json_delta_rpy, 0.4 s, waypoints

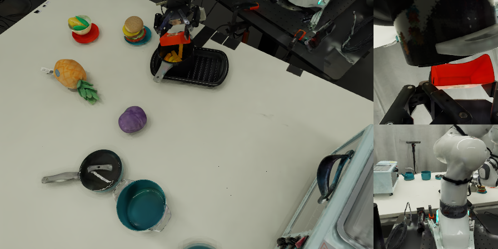R 552 -95 138, 74 66 -11, -60 73 31, 71. Camera 890 335 665, -30 -34 -89, -74 68 -1

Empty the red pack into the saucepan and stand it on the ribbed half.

{"arm": {"position": {"x": 19.8, "y": 10.1, "z": 9.3}, "rotation": {"roll": -10.3, "pitch": 19.6, "yaw": -1.8}, "grip": 0.35}}
